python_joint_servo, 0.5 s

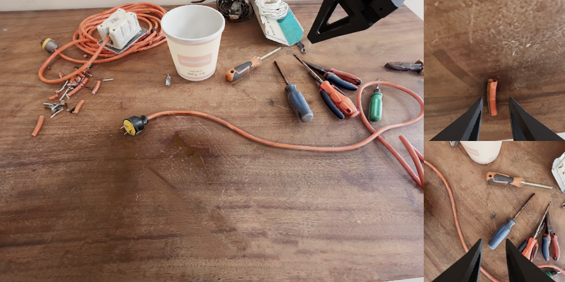R joints -104 51 92 -122 -101 -23 68, 502 -139 179, 28 32 -91, 75 -67 0, 28. L joints 72 -121 -97 111 84 -16 -65, 221 545 20, 0 -1 -100, -13 -99 1, 32. Torso joints 140. Base. Camera 219 26 340, 50 -1 -87, 0 -100 0
right.servo_j([-1.814, 0.891, 1.611, -2.137, -1.759, -0.406, 1.181])
right.gripper.move(0.028)
left.servo_j([1.255, -2.105, -1.689, 1.942, 1.461, -0.281, -1.136])
left.gripper.move(0.032)
torso.move(0.140)
base.move(0.000, 0.000, 0.000)

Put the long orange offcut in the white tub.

right.gripper.move(0.030)
left.servo_j([1.255, -2.096, -1.716, 1.943, 1.446, -0.274, -1.114])
left.gripper.move(0.034)
base.move(0.000, 0.000, 0.001)
